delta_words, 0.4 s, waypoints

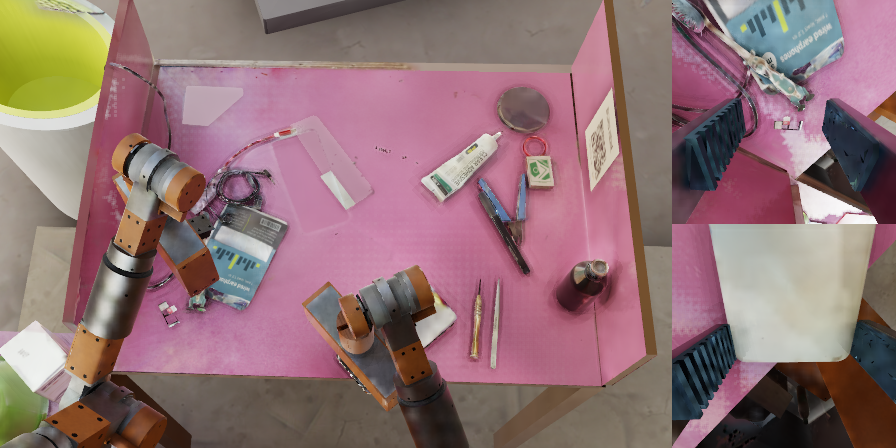R 34 1128 260, 5 100 5, 65 1 -76, 74. L -208 1081 383, 3 100 -8, 59 -9 -80, 51. Camera 1166, 0 92 38, 100 0 0

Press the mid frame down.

R left 1 down 4 tipaway 0 close 41 L right 0 tipaway 0 open 1
